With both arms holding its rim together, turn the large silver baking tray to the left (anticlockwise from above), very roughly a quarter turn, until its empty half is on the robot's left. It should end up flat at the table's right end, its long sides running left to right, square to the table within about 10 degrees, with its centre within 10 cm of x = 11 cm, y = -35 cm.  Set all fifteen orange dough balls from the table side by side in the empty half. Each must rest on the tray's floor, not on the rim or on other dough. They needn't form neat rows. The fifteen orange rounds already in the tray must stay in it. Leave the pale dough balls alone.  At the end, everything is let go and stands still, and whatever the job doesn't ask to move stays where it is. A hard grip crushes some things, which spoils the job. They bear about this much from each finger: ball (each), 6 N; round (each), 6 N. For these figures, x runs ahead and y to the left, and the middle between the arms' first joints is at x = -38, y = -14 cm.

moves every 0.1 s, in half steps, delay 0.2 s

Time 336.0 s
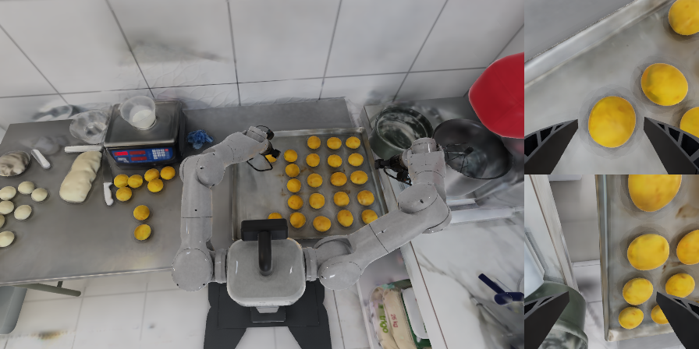C561 R625768407485593533401485496089e600677320 L498783440526588540583500445081e443684356

L492500499500500502500e500498500
L468502504500498506500e494492498
L429502511501494508500e486484495
L391500514503490512500e477472490
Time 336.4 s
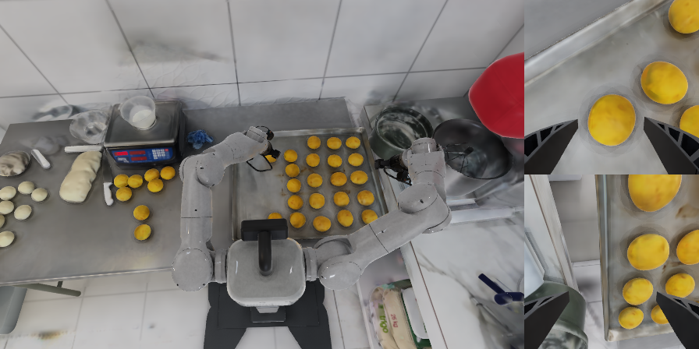C561 R625768407485593533401485496089e600677320 L497783439526588539583500445081e442684356

L355494513503484516500e471464486
L327488507501480518500e465458479
L300484499501478518500e458454475
L276478485503472516500e452450468
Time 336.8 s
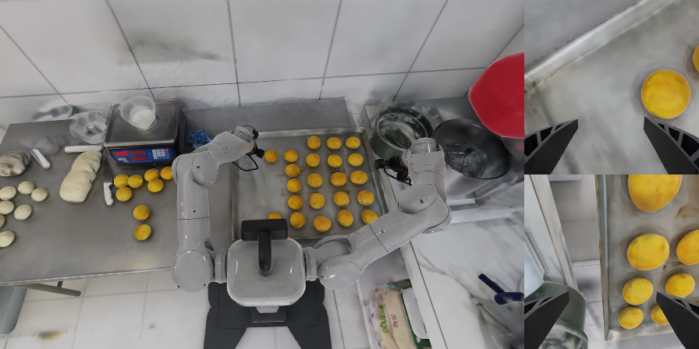C561 R625768407485593533401485496089e600677320 L473784441514590541587509452081e438678354

L258474462501466516500e449446460
L252468437499464514500e447446454
L256466415497460510500e448448448
L264470388498456506500e446452444
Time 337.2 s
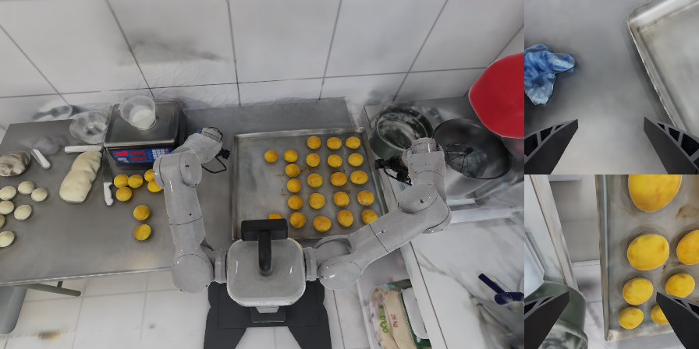C561 R625768407485593533401485496089e600677320 L427780435494591542594520471081e428669347

L282476363498454500500e447454438
L307484343498452496500e447460434
L338492331498450494500e447466432
L373506324499452488500e451472432
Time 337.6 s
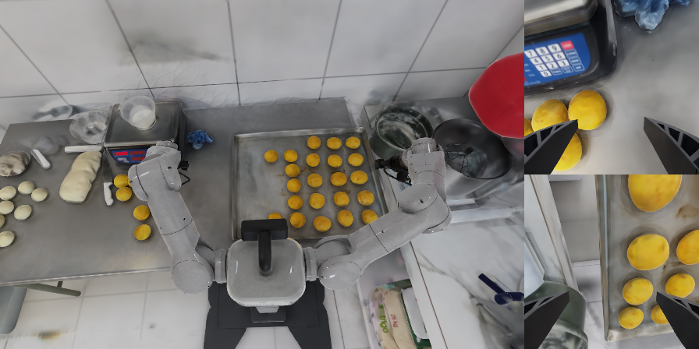C561 R625768407485593533401485496089e600677320 L381776411479591535598522501081e418659336

L405514326501454484500e455478432
L434522335501458484500e459484437
L463526349501462482500e462488441
L484530366501464482500e468492445
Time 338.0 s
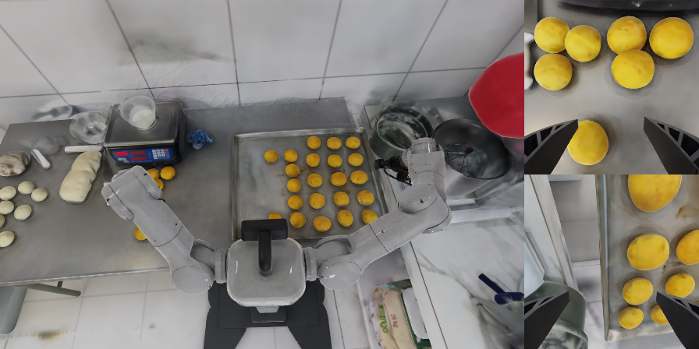C561 R625768407485593533401485496089e600677320 L356778375477593527593514533081e408654323

L498528392503470484500e473496454
L506524414503476486500e479498462
L509518438503482490500e486500473
L507510466502490494500e491500483
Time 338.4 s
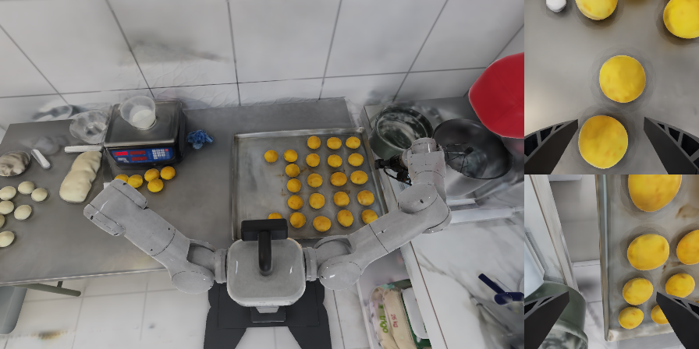C561 R625768407485593533401485496089e600677320 L353783349482596523584503554081e402653313

L503504488e496500494
hold
hold
hold
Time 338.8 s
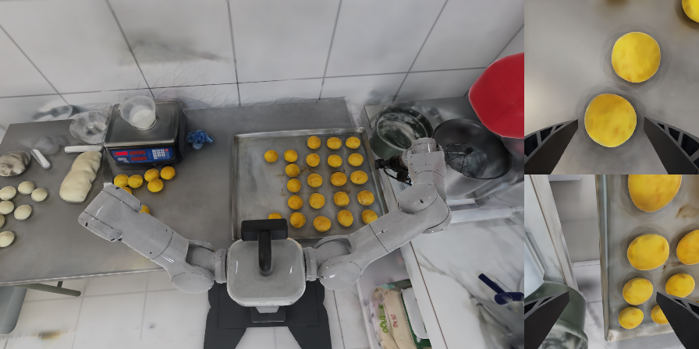C561 R625768407485593533401485496089e600677320 L354785343484596523581499559081e400653310

hold
L500524500e485514509
L502572500e454544519
L504586496e446554518
L509550493e471532510
L502514496
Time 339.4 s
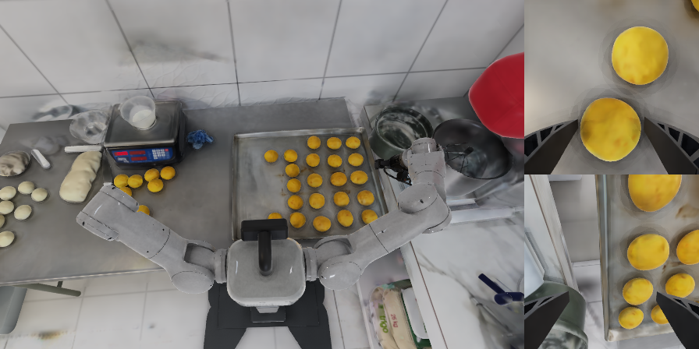C561 R625768407485593533401485496089e600677320 L354793344483596524581499559081e396657311

hold
hold
hold
L498498502500502502487
L500498500500502502487
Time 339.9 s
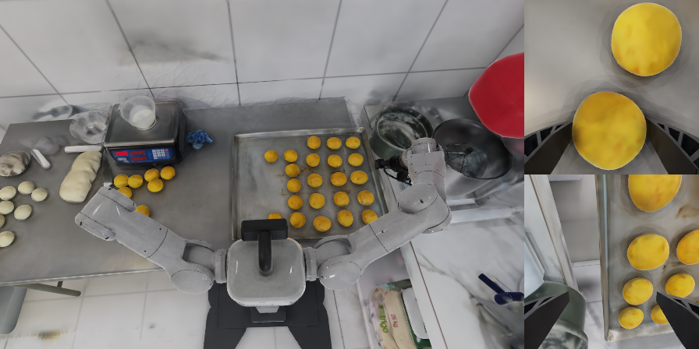C561 R625768407485593533401485496089e600677320 L354797343484596523580499559081e393660312

L500498500498500500493
hold
hold
hold
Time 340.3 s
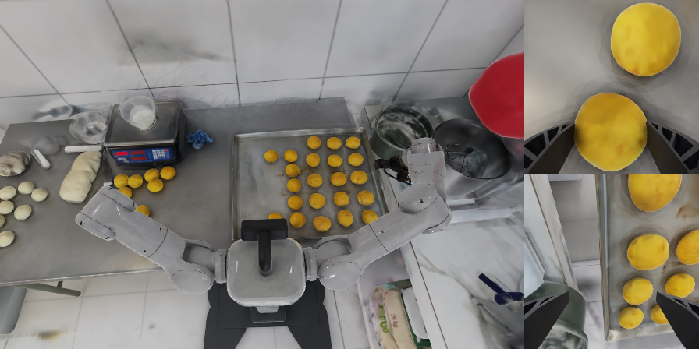C561 R625768407485593533401485496089e600677320 L354797343484596522581500559071e393660313

hold
L500474500
L500448500
L505428508
L515422513
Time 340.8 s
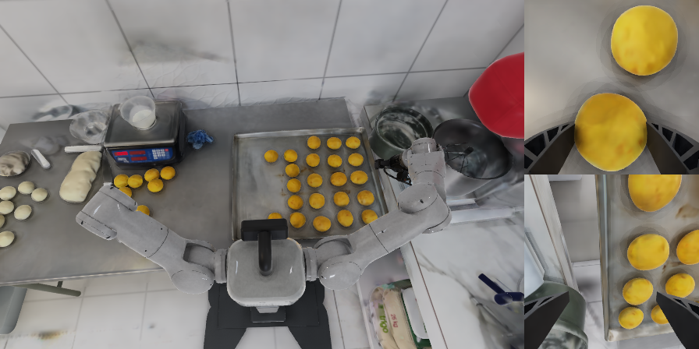C561 R625768407485593533401485496089e600677320 L355794343484596522581500559071e395658312

L511450511
L502480506
hold
hold
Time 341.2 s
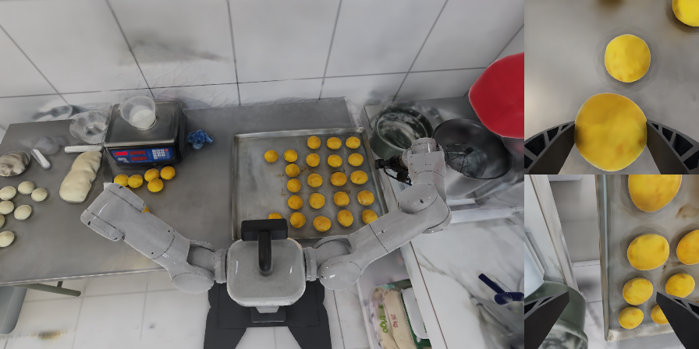C561 R625768407485593533401485496089e600677320 L356783344484596522581500559071e403651310

hold
L500496506500502500500e502500500
L496488528502508504500e509498509
L493476562501520510500e518498523
L499464592499530514500e529496536
L511458619499536514500e539498545
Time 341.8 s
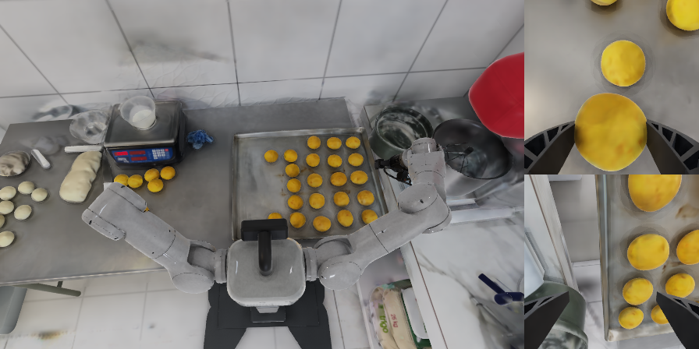C561 R625768407485593533401485496089e600677320 L356781348483596523583501556071e405650311

L531456645499544516500e546502556
L558458663497550518500e555506562
L595466676497556516500e563512567
L633478677495560514500e567520569
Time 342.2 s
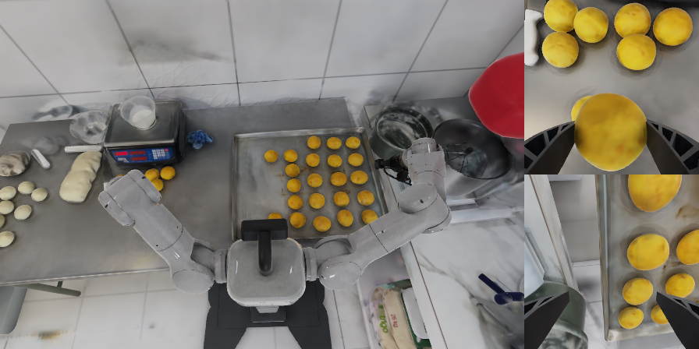C561 R625768407485593533401485496089e600677320 L361772374480594528594511531071e413650320

L672496667493562512500e571528570
L709512654493564508500e575534568
L741530628492564501500e577542564
L762542596492562497500e576548558
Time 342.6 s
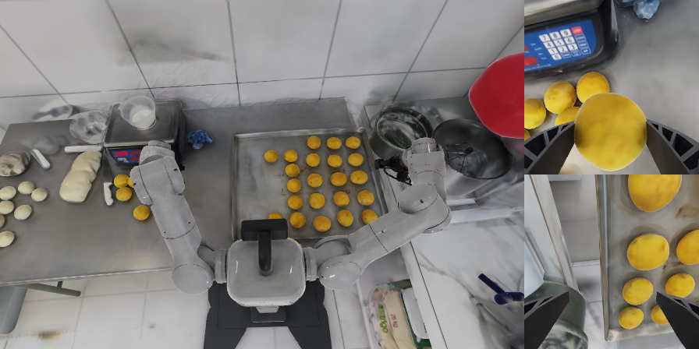C561 R625768407485593533401485496089e600677320 L390768409485593532597519489071e426654333

L770550560490558493500e574550552
L769552526489552491500e571552543
L757550499489548489500e566552535
L736546478491542485500e558548526
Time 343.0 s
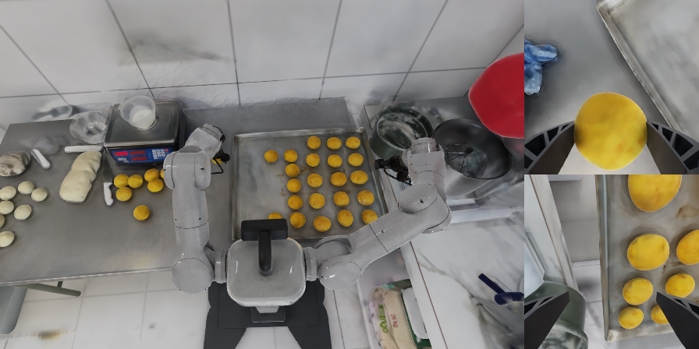C561 R625768407485593533401485496089e600677320 L443776427501595530585515449071e441663344

L703536465491534485500e551544520
L663528460491526489500e541536515
L619518467493518491500e529528510
L568510479496510494500e516516505
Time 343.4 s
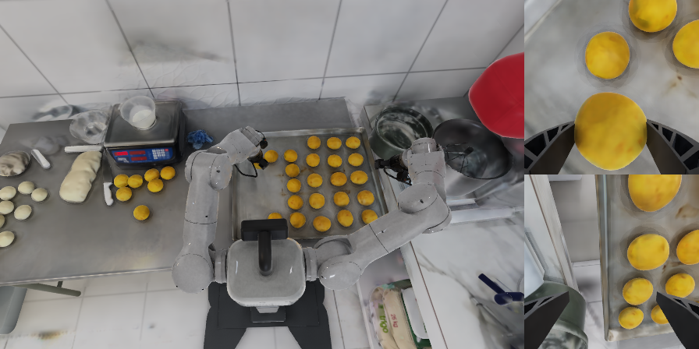C561 R625768407485593533401485496089e600677320 L488783422517596521568504427071e452672349

L527504492e506506502
L506500500
hold
hold
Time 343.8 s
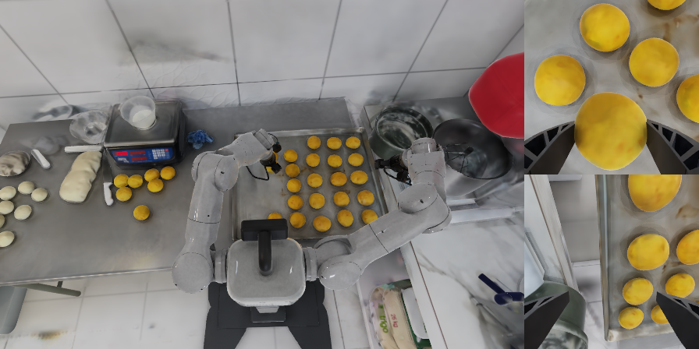C561 R625768407485593533401485496089e600677320 L500785418522596517564500423071e456675350

hold
L502512502
L502524502
L502532500500502500500
L502530502
L500528502e487526515
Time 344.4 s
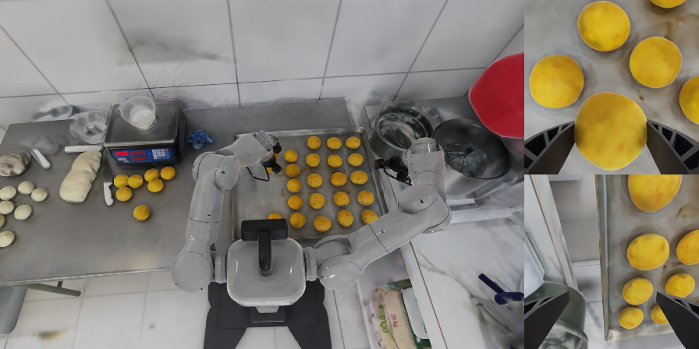C561 R625768407485593533401485496089e600677320 L501788419522596518563500423071e456677351

L498530502e483526515
L498526498
L498518500
L498514502
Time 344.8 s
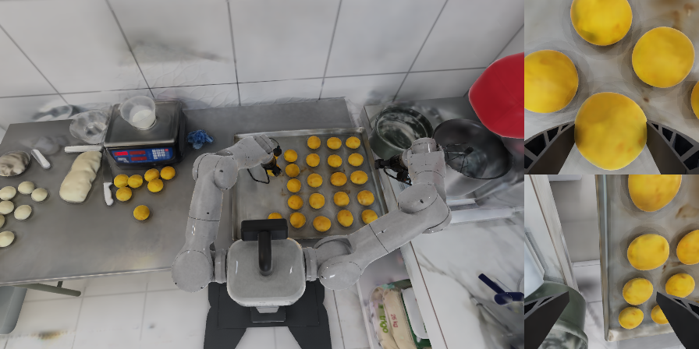C561 R625768407485593533401485496089e600677320 L501794419522596518563500422071e454681354

L498508504500500500511
L498504502500500502511
L498476502500500502507e484490499
L498450498e479472492
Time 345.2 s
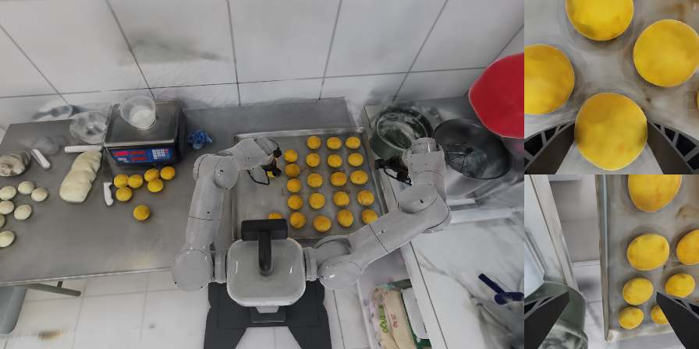C561 R625768407485593533401485496089e600677320 L502796419522596517563499422078e454682354

L492432501
L482430499
L447432486
L418432476
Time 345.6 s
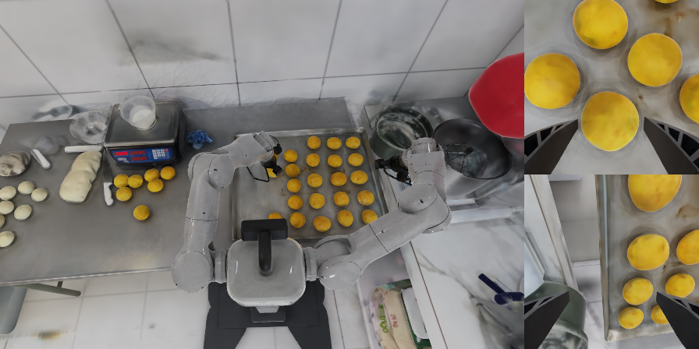C561 R625768407485593533401485496089e600677320 L501787418522596517563499422081e450677352

L402430473
L404428473
L443454486
L482480499
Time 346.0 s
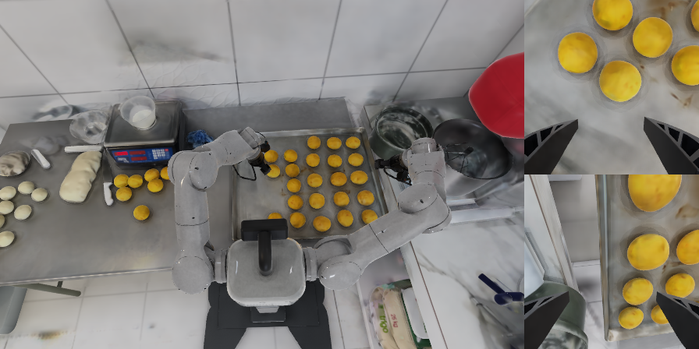C561 R625768407485593533401485496089e600677320 L485774412521596516562499422081e441665346

hold
hold
L493496510502500496500e490502501
L477488540505498490500e473512508
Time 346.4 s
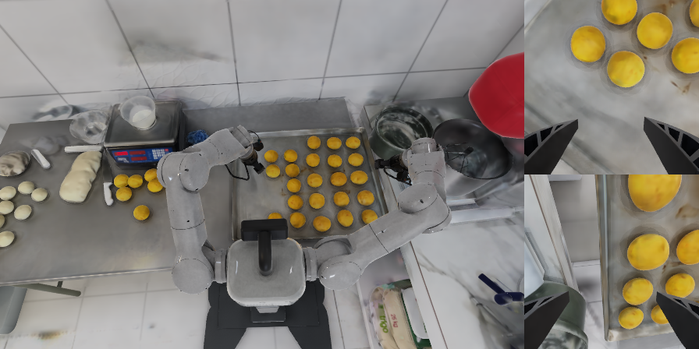C561 R625768407485593533401485496089e600677320 L481770411521596517563500422081e436661342

L444484576507496484500e451528516
L402486603511494481500e428542521
L350496607513492483500e410556519
L296512593511488489500e401566513
